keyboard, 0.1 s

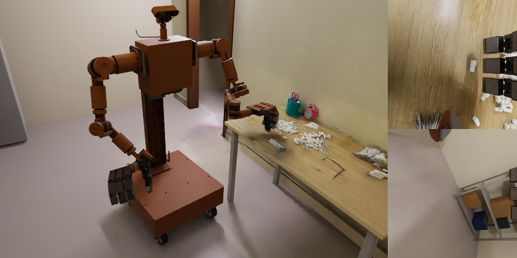R -258 970 1148, 46 80 -39, 71 -7 71, 114, tips -129 -30 147, -226 -162 111, -205 -196 107, -176 -221 95. L 486 931 1746, -1 96 -27, 15 26 95, 70, tips -135 55 132, -163 133 128, -139 161 124, -112 185 116. Base. Camera 987, 0 47 88, 100 0 0

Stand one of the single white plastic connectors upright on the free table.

L> d4 f1 w7 i2 e5 l1 x1
